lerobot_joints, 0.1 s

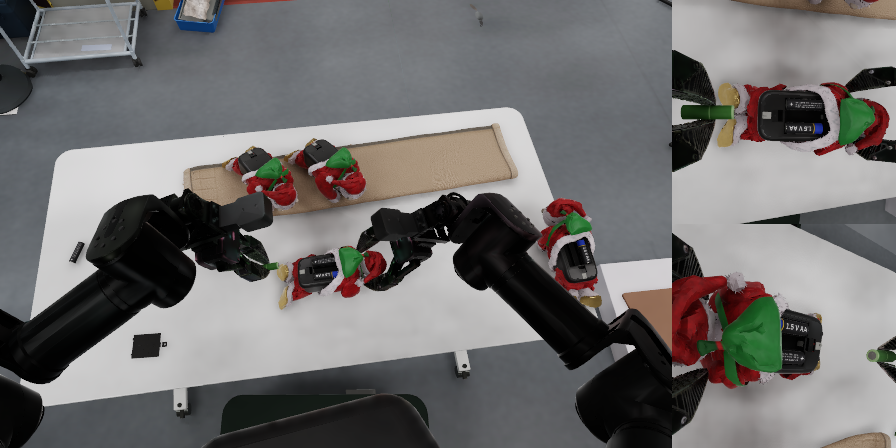R joints -42 -38 53 -88 -2 17 70, 437 -79 59, -12 59 -80, 98 20 0, 64. L joints -43 43 -50 -116 -6 63 -75, 421 115 124, 0 -41 -91, -99 -11 6, 13. Camera 152 -10 922, 41 -2 -91, -1 -100 1
{"right_j1.pos": -41.9, "right_j2.pos": -38.2, "right_j3.pos": 53.4, "right_j4.pos": -87.7, "right_j5.pos": -2.3, "right_j6.pos": 17.0, "right_j7.pos": 70.0, "right_grip.pos": 68, "left_j1.pos": -43.5, "left_j2.pos": 43.2, "left_j3.pos": -50.2, "left_j4.pos": -116.0, "left_j5.pos": -5.8, "left_j6.pos": 62.8, "left_j7.pos": -74.9, "left_grip.pos": 14}

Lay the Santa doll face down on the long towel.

{"right_j1.pos": -41.3, "right_j2.pos": -38.1, "right_j3.pos": 52.7, "right_j4.pos": -85.4, "right_j5.pos": -3.7, "right_j6.pos": 13.8, "right_j7.pos": 70.0, "right_grip.pos": 69, "left_j1.pos": -44.1, "left_j2.pos": 42.1, "left_j3.pos": -51.0, "left_j4.pos": -114.9, "left_j5.pos": -6.0, "left_j6.pos": 61.4, "left_j7.pos": -75.1, "left_grip.pos": 0}
